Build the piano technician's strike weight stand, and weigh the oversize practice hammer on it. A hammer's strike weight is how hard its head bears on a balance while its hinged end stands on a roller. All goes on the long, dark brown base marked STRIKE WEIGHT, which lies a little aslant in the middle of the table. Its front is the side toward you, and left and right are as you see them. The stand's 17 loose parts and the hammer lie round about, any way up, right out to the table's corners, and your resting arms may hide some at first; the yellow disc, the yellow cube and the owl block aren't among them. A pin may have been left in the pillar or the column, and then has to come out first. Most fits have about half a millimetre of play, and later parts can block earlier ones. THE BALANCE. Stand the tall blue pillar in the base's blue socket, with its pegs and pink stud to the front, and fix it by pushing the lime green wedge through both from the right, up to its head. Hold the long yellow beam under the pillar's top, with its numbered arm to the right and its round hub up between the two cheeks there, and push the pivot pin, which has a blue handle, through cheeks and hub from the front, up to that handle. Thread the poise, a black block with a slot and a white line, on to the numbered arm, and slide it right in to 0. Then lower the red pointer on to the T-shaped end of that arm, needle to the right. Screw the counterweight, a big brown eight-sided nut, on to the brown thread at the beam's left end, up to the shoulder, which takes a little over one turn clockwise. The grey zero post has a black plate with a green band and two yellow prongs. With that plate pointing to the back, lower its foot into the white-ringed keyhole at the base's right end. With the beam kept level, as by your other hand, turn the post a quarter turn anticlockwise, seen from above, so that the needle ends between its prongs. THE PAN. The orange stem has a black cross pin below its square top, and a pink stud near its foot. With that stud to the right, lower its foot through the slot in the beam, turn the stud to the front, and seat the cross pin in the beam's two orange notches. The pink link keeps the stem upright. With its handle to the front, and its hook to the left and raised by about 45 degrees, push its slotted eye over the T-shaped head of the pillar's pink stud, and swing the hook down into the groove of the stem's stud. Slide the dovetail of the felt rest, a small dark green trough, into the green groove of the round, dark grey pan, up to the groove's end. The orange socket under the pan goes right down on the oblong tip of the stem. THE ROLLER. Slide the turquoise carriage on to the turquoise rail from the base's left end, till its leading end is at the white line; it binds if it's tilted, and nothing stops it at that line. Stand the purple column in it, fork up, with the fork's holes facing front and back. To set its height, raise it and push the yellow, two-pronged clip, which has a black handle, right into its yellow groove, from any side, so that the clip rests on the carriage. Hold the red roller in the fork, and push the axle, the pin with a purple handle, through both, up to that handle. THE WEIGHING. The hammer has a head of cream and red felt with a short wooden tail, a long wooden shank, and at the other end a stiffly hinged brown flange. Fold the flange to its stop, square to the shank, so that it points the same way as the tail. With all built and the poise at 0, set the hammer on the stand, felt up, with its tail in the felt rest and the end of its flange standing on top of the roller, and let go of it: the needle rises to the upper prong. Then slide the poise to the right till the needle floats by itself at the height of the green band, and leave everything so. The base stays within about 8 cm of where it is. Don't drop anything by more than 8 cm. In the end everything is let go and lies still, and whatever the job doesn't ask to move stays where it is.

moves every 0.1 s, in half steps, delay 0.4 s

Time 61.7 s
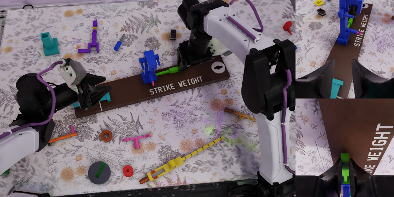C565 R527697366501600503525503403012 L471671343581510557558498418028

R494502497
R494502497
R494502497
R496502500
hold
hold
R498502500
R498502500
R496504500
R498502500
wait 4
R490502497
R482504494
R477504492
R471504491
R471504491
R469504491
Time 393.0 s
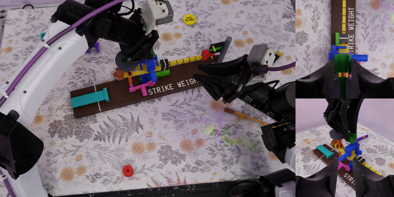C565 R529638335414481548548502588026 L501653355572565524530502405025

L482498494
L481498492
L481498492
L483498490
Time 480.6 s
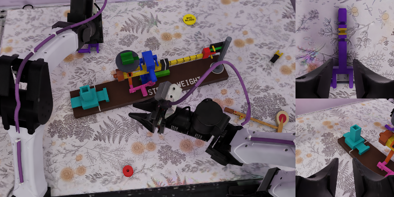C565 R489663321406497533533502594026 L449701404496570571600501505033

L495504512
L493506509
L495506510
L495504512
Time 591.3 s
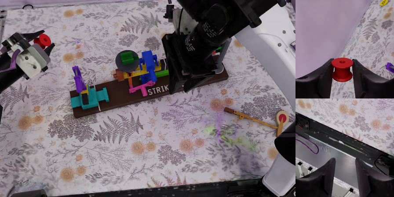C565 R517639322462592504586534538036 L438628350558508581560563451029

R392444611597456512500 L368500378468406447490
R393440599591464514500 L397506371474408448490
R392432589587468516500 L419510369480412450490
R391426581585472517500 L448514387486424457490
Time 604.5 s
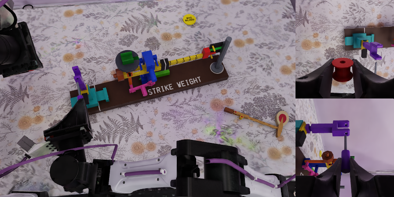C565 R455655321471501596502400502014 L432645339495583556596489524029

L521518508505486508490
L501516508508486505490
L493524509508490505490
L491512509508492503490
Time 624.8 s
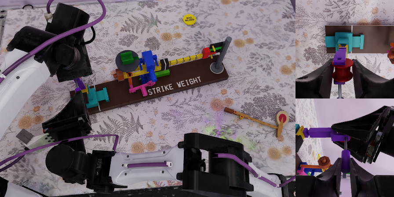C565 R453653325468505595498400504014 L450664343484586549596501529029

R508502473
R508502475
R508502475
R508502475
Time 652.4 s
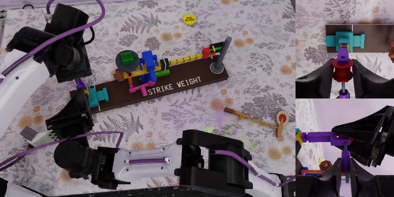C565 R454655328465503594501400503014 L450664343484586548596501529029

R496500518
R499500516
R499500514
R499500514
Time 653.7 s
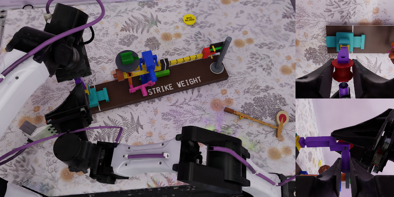C565 R453655331464503593501400503014 L450664343484586549596502529029

R502502504
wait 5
L498498502502500500514
L498494504504500500513
R502502504 L498494504504500500513
L501490512508500499500
R498500502498500496490 L502488520510500499500
R496500504 L504488522512500497500
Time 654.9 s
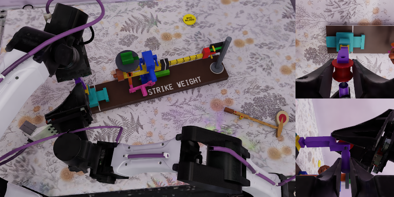C565 R453655331464503593500400503014 L449664342484586548596502529035

R495500508 L506486525514500497500
R495500508 L506486525514500497500
R495500510 L506486525514500497500
R495502512 L504486524512500497500
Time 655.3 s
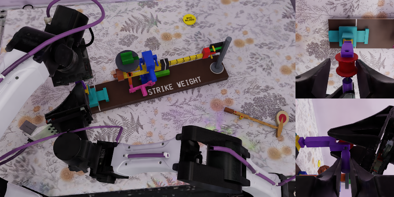C565 R452655332464503593500400503014 L449665340483588544596504529041

R495502514 L502488520510500499500
R493502515 L501490512508500499500
R495502514 L499492508
R495502510 L498494504
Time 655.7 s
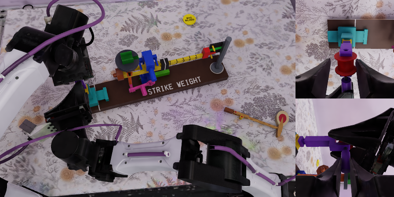C565 R452654332465504594497400503014 L449665341484587546596503529041

R495502508
R495502506 L496504500
R497502506 L496504498
R497502506 L498504498
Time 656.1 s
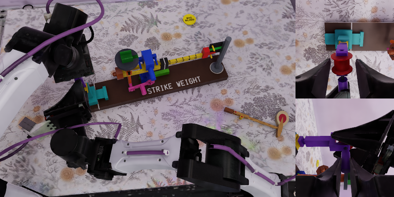C565 R452654334465504594497400503014 L450663343485586549596500528041

R497502506 L498504498
R497502506 L498504498
R497502506 L498504498
R497502506 L498504498
R497502506 L498504498
R497502506
R498502504
R498502504
R498502504
R498502504
R498502504
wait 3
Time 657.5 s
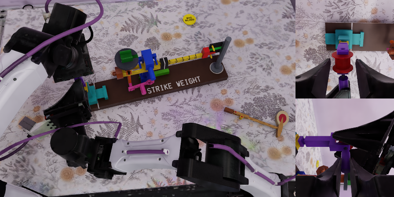C565 R452654334465504593497400504015 L450663343485585550596501528041

hold
hold
hold
R498502496
R497502490
R497500486
R497500484
R497500484
R499500484
R499500486
R499500486
R499500486
R499500484
R499500484
R499500486
R499500486
R499500486
R499502486
R499500488
R499500488
R499500488
R499500492
R501500494
R500500496
R500502496
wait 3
R500502498500498502490
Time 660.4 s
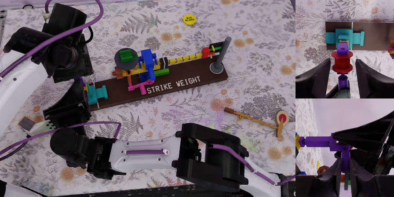C565 R451655334464504593498400504014 L450663343485585550596501528041

R500502500499498506490
R500502504497500512490
R499502508494500520490
R497502510498500504490
R497502512503500484490
R497504512506498474490
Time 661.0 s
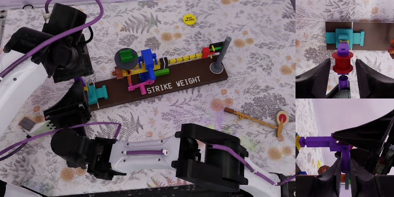C565 R452655334465503593500400504014 L450663343485585550596501528041

R495504512507498468490
R493502511504498482490
R493502511500498496490
R495502512
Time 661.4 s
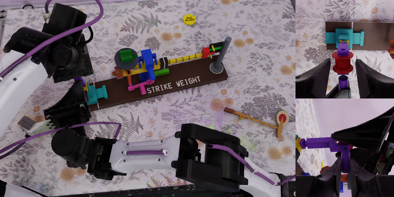C565 R452655334464503593503400504014 L450663343485585550596501528041

R495502512
R495502512
R495502512
R495502512
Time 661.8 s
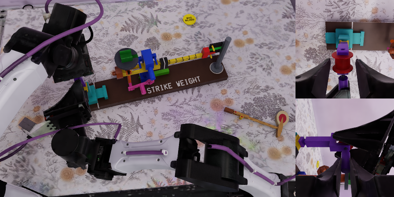C565 R451655334465503593498400503014 L450663343485585550596501528041

R495502512
R495502512
R497502510
R497502508
R497502508
R497502508
R497502508
R497502506
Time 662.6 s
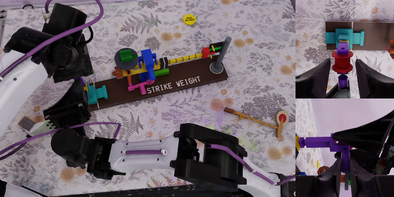C565 R451655334465503594499400503014 L450663343485586550596501528041

R497502506
R497502506
R497502506
R497502506
R497502506
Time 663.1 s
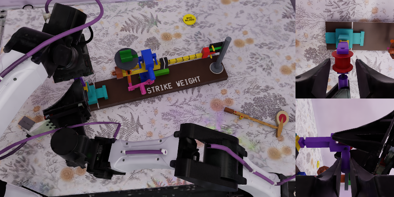C565 R451655334465503594499400503014 L450663343485586550596501528041

R497502506
R497502506
R497502506
R498502498
R499502492
R499502492498498500514
R499502492498498500512
R499502492500498498511
R505492486
R508488481
R508488483
R511488471
R517488463
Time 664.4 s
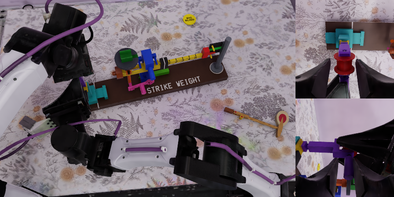C565 R450656336462505592497400504026 L450663343485586550596501528041

R515488465
R517488463502502502500
R517486461
R517484461
R517484463
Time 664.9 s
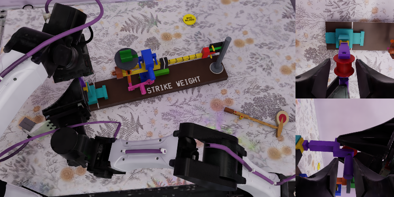C565 R450656334463505593497400504026 L450663343485586550596501528041

R517482465
R517482465
R519480466
R519480466
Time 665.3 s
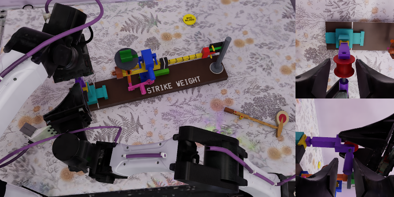C565 R451657331463504593497400503026 L450663343485586550596501528041

R517480471
R516478477
R515478483
R515478485
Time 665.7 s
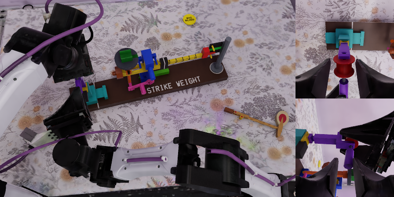C565 R451657328462504593496400503026 L450663343485586550596501528041

R515478485500502504474
R515478485500502504474
R513484487500502502484
R507490491500502502486
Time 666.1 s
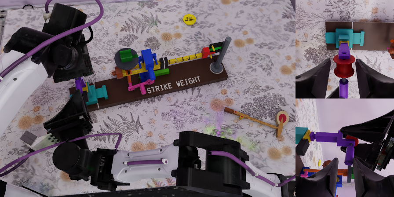C565 R452657327462504593496400503026 L450663343485586549596501528041

R506486501500502504486
R505486508500502504486
R503486508
R501486506
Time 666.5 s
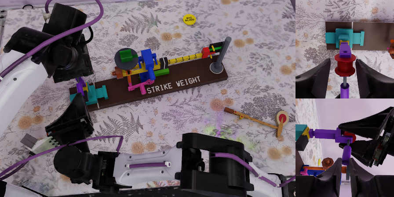C565 R453656324462504592496400503015 L450663343485586549596501528041

R500488502
R500488502
R500488502
R500488502
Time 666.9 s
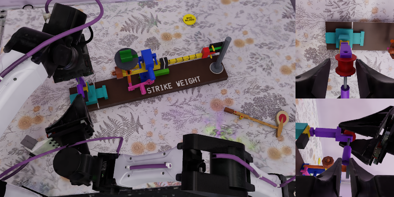C565 R453656324463505593496400503015 L450663343485586549596501528041

R500490502
R498494502
R498496502
R498496502
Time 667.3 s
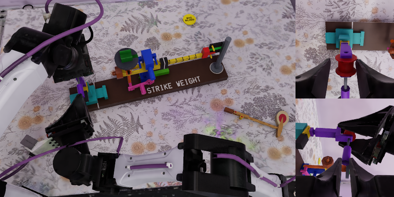C565 R453656324463505593496400504015 L450663343485586549596501528041

R498496502
R498496502
R498496502
R498496502
R498496502
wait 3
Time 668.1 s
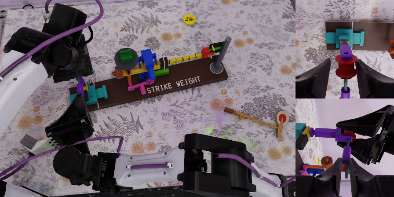C565 R453655324463504593497400504015 L450663343485586549596501528041

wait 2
R497500506 L502500500500500500508
R497500512 L504500500500500500508
R497500512 L504500500500500500506
R497502512 L506500501500500500509
R495504510 L508498501500500500509
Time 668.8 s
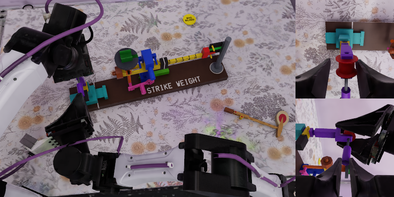C565 R453655324463504593498400503015 L450663343485586549596501528042

R495506512 L508498501500500500506
R495506514 L506498501
R495506514 L506496501
R495506514 L506494501
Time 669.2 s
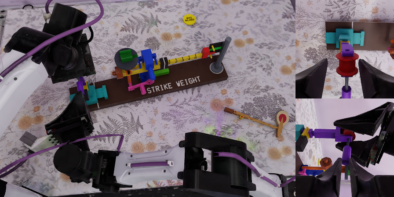C565 R453654325463504593498400503015 L450663343485586549596501528054

R495508514 L506494501
R495508512 L506494501
R495510506 L506494501
R498514500 L504494500
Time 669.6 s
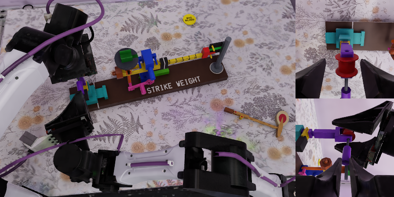C565 R453654326462504593499400503014 L450664343484586549596501528057

R498514498 L502494502
R498514500 L500492504
R498514500 L500492504
R498514498 L500492504
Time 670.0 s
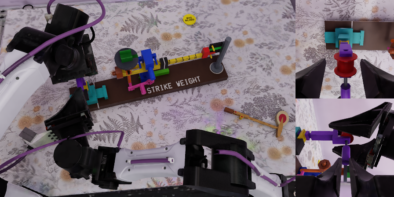C565 R453653327462503593500400503014 L450664343485586549596501528057

R498514498 L500494504
R500512498
R500512498
R500510498
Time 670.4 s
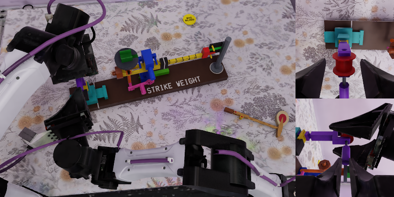C565 R453653327462503593500400503014 L451664343485586549596501529057

R500508498
R502506498
R502504498
R502504498
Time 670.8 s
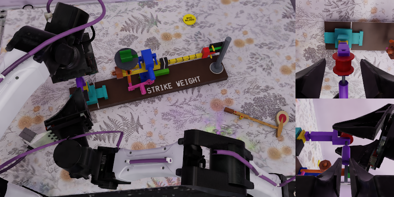C565 R453654328463503593499400503014 L450663343484586549596501529057

R502504498
R502504498
R502504498
R502504498
R502504498
R502504498
R502504498
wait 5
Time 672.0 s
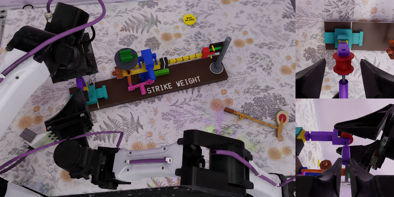C565 R453655328462504593498400503014 L450663343484586549596501529057

R500500502
R497500506
R497500510
R497500512
R497500516
R494500518
R494500518
R494500518
R496500518
R496500518
R497500516
R497502512
R496502504
R498502504
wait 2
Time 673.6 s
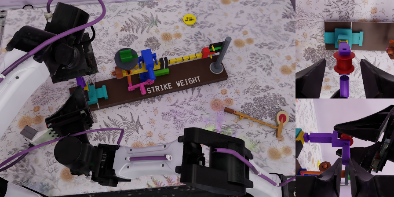C565 R452655329462504592498400503014 L450663343484586549596501529057

hold
L500500500500500500488
L500500500500500500488
L500500500500500500479
